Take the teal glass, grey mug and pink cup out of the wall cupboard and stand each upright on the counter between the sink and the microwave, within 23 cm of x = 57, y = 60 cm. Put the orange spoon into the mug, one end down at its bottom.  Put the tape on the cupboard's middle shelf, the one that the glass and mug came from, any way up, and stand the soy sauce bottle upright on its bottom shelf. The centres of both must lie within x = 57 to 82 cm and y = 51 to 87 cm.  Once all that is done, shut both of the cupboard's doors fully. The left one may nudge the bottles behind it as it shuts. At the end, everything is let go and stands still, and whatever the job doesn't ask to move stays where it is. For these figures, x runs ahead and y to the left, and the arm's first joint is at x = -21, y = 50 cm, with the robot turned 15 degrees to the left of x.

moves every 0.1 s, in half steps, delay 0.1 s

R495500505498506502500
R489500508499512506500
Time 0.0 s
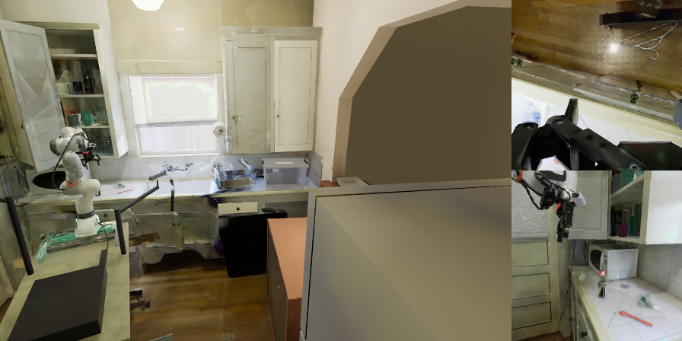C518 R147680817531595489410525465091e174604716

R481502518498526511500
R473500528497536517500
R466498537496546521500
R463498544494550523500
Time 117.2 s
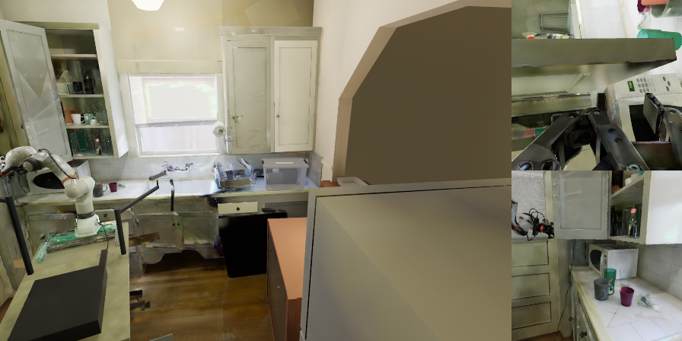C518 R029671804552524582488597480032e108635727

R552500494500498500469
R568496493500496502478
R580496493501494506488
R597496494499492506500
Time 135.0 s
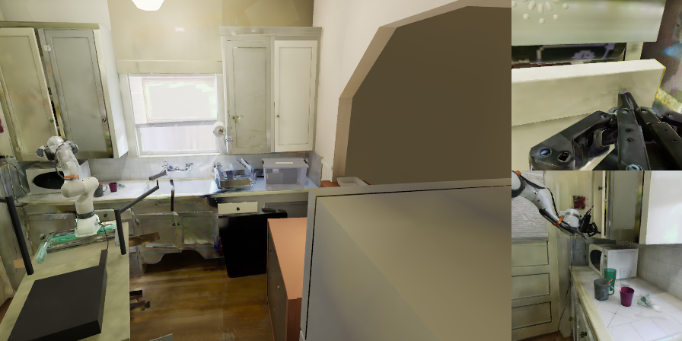C518 R025670884472533590510594468000e129624757

R485526539496494501500
R485526539494494501500
R485526539494494501500
R486526533494494501500
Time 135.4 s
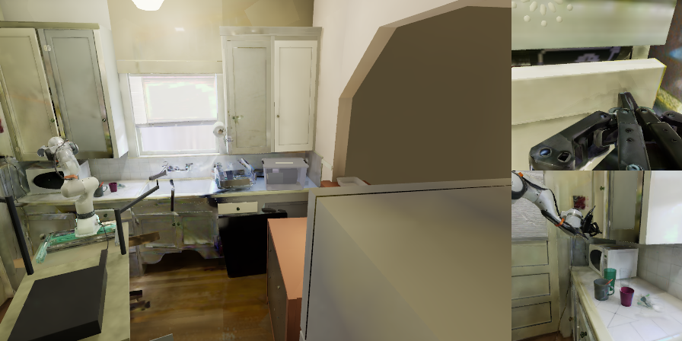C518 R025670887472533590510594468000e128626759

R485526527496496501500
R486526521496496501500
R485528517494496501500
R487528515494496501500
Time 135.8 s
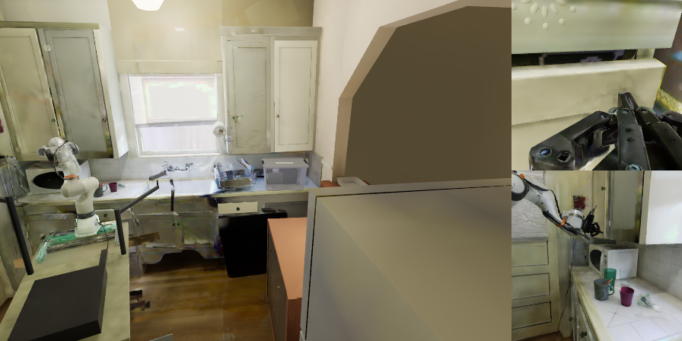C518 R025670889472533590511594469000e127627760

R488526514494496501500
R490524514
R492516512
R495508507
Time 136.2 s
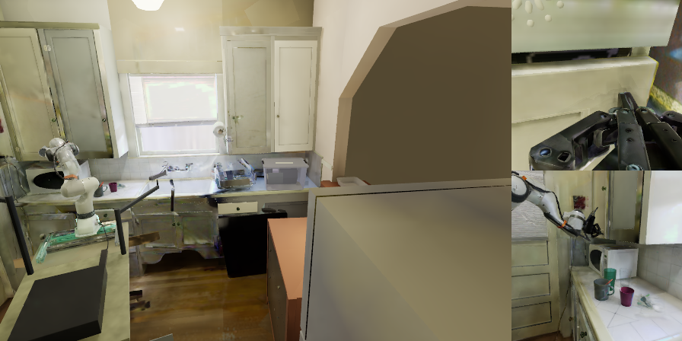C518 R023673891470535589511594466000e127629762

hold
R498496498
R499496496
R501498496
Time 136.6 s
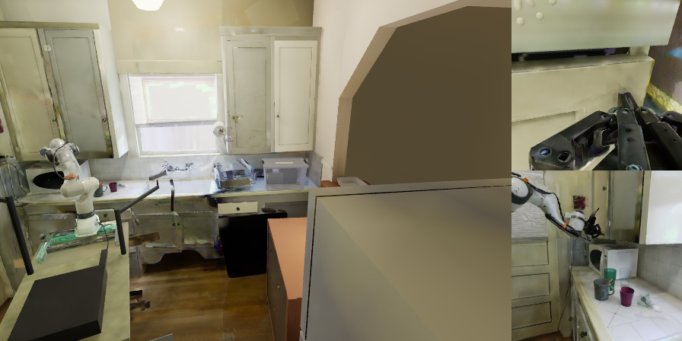C518 R023673891470535588511594466000e126630763

R504500497
R504500497
R504500497
R504500497
R504500497
R504500497
R504500497
R504500497
R504500497
R504500497
R504500497
R504500497
R504500497
R504500501
R503500504
R501500508
R500500512
R501500514
R499500518
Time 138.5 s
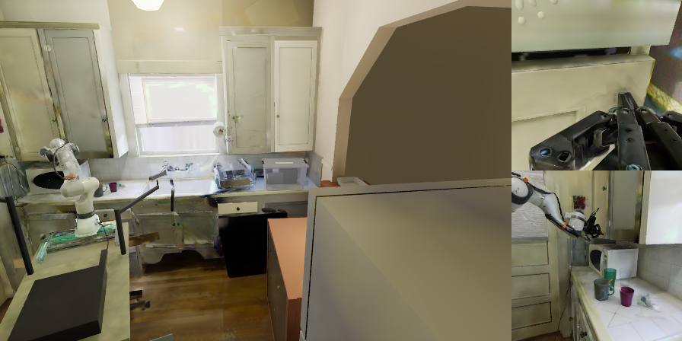C518 R023673891470536588511593466000e126630763

R498500521
R499500525
R497498529
R496498531
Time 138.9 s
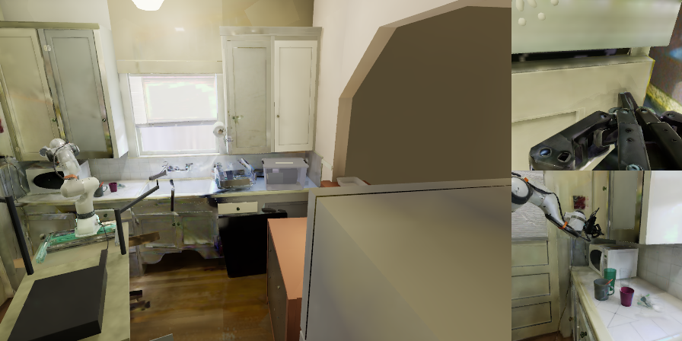C518 R023673891470536588512593466000e126630763

R494498534
R492498534
R490500534
R489500537
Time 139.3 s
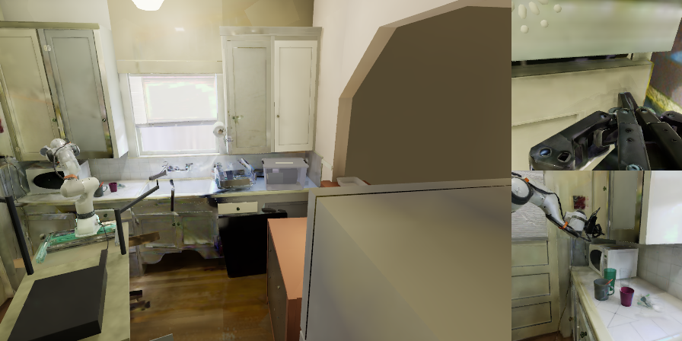C518 R024673893470537588512593465000e127630764

R489500537
R489500537
R489500530
R490500524
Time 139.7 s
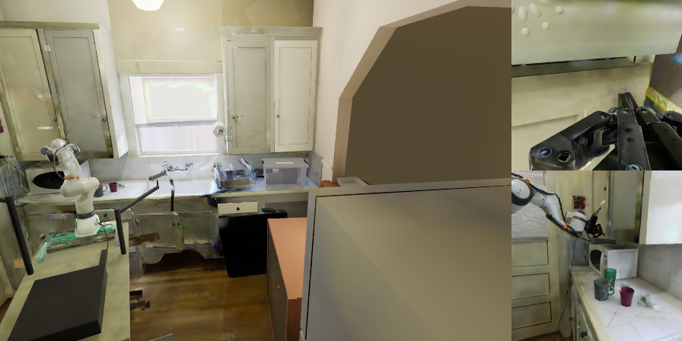C518 R023673894470537588512593465000e126631765

R491500518
R491500516
R492500512
R491500508
R493500503
R494500499
R495500493
R496500489
R499500486
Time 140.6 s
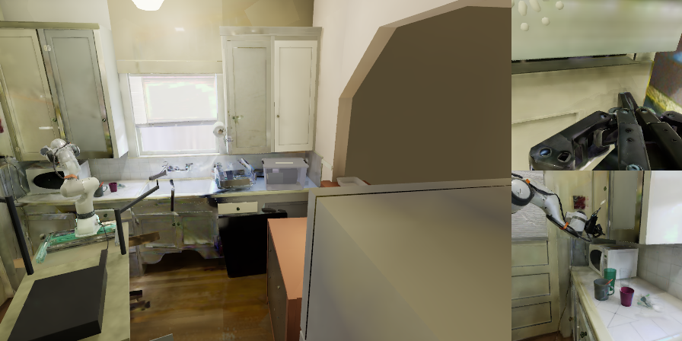C518 R023673893470537588513593465000e126631764

R503498483
R507496482
R510494486
R512494486
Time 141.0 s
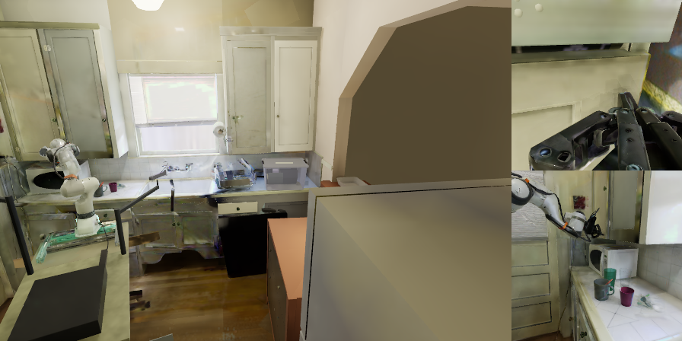C518 R022674891469537588513593466000e126631763

R511494484
R511496482
R510496480
R513496481503504504500
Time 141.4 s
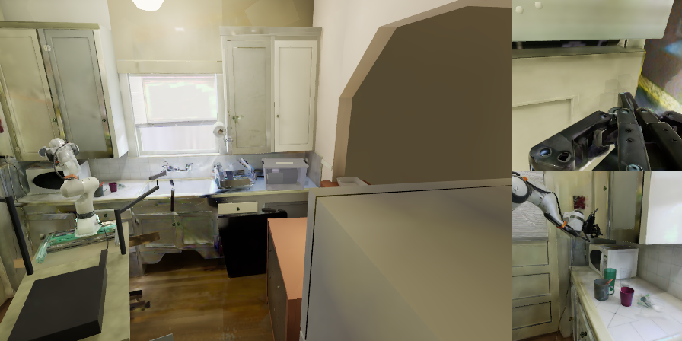C518 R022674889469537588513593466000e127629762

R513496481503504504500
R513494481503504504500
R513494481503504504500
R513494481503506504500
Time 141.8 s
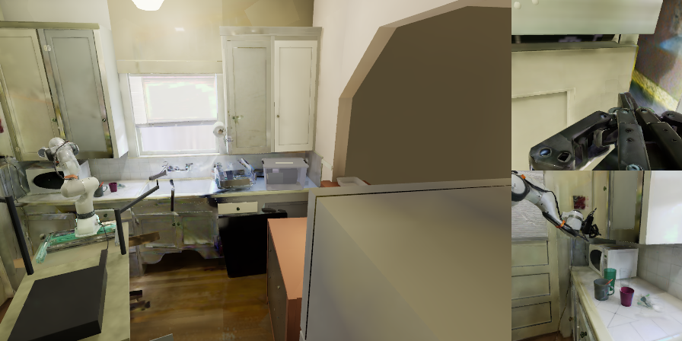C518 R022674885468537587513593466000e128627760

R513494481503506504500
R513494481503506504500
R513494483503504504500
R513494483503504506500
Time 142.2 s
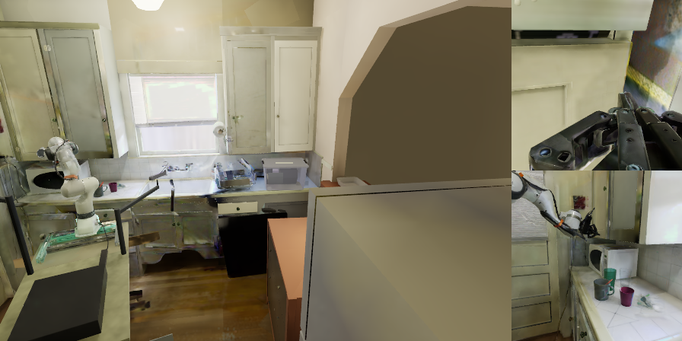C518 R023674883469537588513593466000e129625758

R513494483503504506500
R513492483503504504500
R513492481503504504500
R513492481503504504500
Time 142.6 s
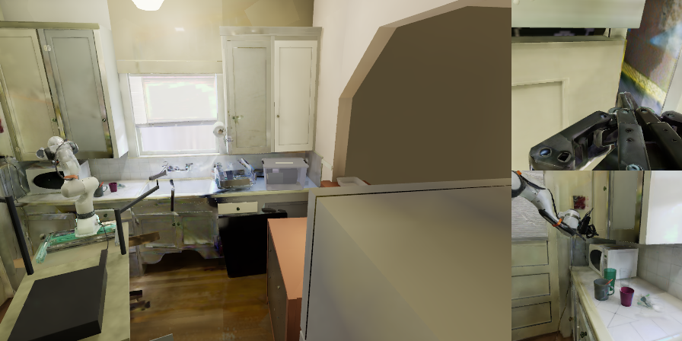C518 R023674880469537588513593466000e130624756

R513492481503504504500
R513492483503506506500
R513492483503506506500
R511492484503504506500
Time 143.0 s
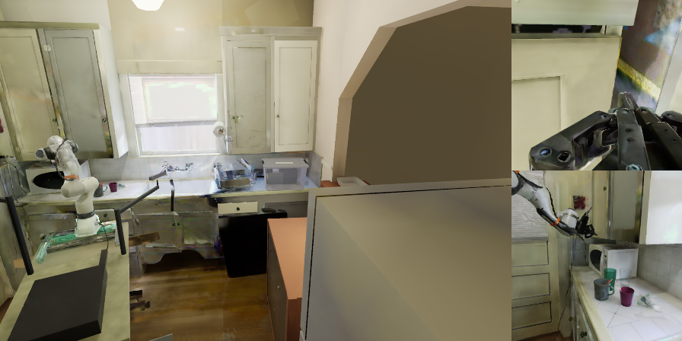C518 R024674877469537588513593466000e131622754

R511492482503504504500
R511492484503504504500
R511492484503504504500
R511492484503504506500
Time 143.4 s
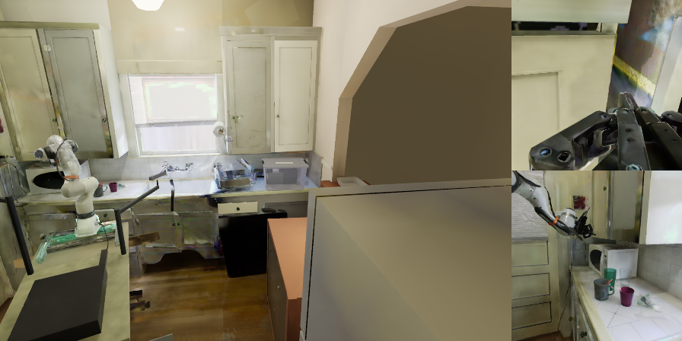C518 R024674874469537588514593465000e132620753

R513492483503504506500
R513492483503504506500
R513490483503504506500
R511490482503504506500
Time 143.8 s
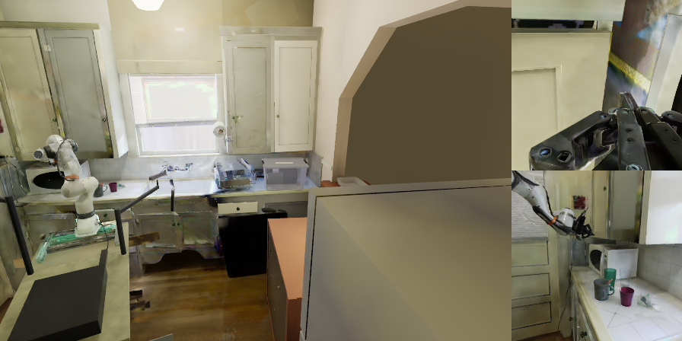C518 R025674870469537587513593465000e133619751

R511490482503504506500
R511490484503504506500
R511490484503504506500
R511490484503504504500
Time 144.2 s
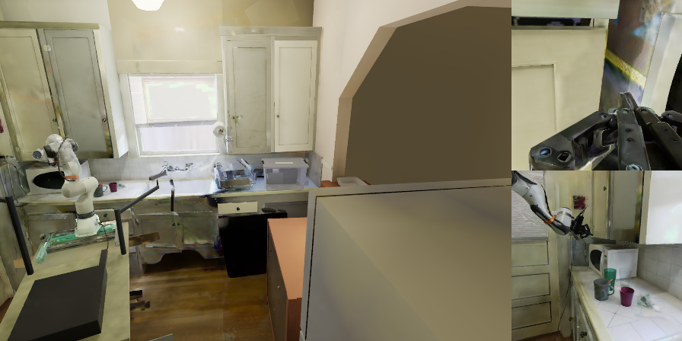C518 R025674868469537587513593465000e134618750

R511490484503504504500
R509490484505504505500
R509490484505504505500
R509490484503504506500
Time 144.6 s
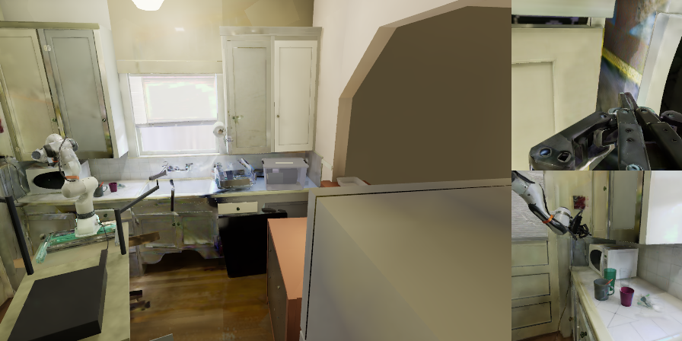C518 R026674864469537588514593465000e136616748

R508490490503504506500
R507490497503504506500
R508490500503504506500
R507490503503504506500
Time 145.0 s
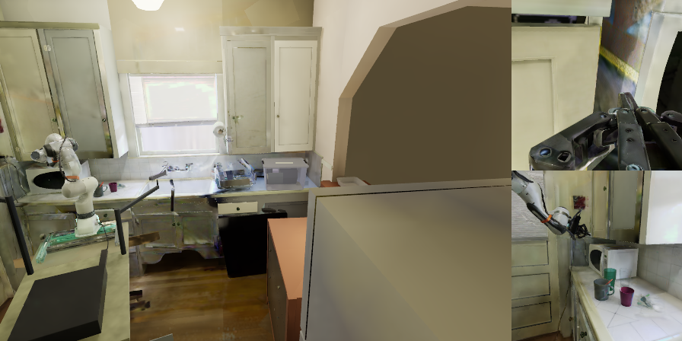C518 R026674863469537588514593465000e136615747

R505490503503504506500
R505488503503504506500
R503490504503502506500
R503494504
